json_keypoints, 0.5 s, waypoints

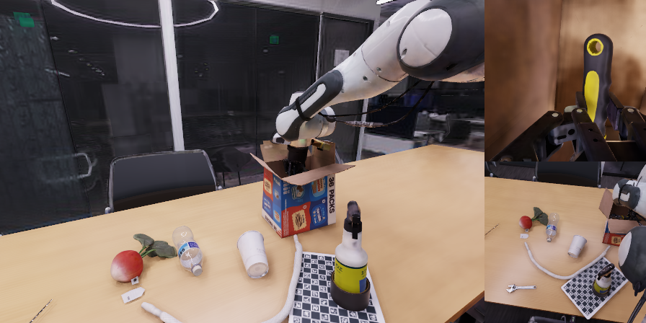R 750 -76 145, 12 -5 -99, -99 -2 -12, 27. Camera 56 434 501, 88 -38 -29, -40 -92 -2
{"arm": {"points": [734.9, -70.7, 264.3, 772.8, -76.0, 148.2, 726.4, -76.9, 142.5]}}

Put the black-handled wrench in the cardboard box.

{"arm": {"points": [732.5, -75.1, 204.8, 758.4, -76.9, 87.2, 738.6, -77.4, 84.6]}}
